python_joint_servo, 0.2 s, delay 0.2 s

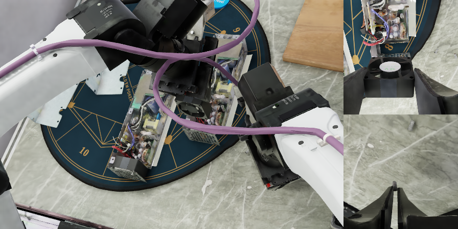R joints 31 86 53 -43 -10 4, 211 -141 56, 13 27 -95, 49 -86 -17, 5. L joints -44 118 113 -65 -11 -31, 334 4 146, 37 -10 -92, -20 -98 3, 54. Camera 5 -206 701, 42 36 -83, 19 -93 -31
right.servo_j([0.544, 1.497, 0.927, -0.753, -0.167, 0.074])
right.gripper.move(0.005)
left.servo_j([-0.767, 2.060, 1.973, -1.137, -0.193, -0.542])
left.gripper.move(0.054)

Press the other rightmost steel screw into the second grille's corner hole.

right.servo_j([0.562, 1.449, 0.931, -0.735, -0.134, 0.195])
right.gripper.move(0.000)
left.servo_j([-0.786, 2.109, 1.975, -1.144, -0.236, -0.620])
left.gripper.move(0.042)
